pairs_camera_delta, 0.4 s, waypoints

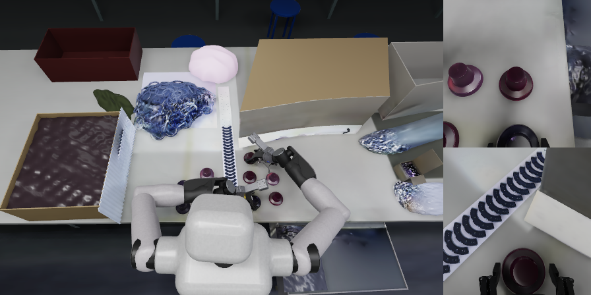R 162 44 1373, -43 1 90, 72 -60 35, 70. L 162 261 1249, 58 31 76, 17 86 -48, 70. Camera 1252, 2 -49 -87

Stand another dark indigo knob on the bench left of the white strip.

R: position x=+0 y=+0 z=-1 rotation rx=-0.1 ry=-0.2 rz=-0.7 grip=+1 | L: position x=+0 y=+0 z=+0 rotation rx=+0.1 ry=+0.1 rz=+0.0 grip=-47
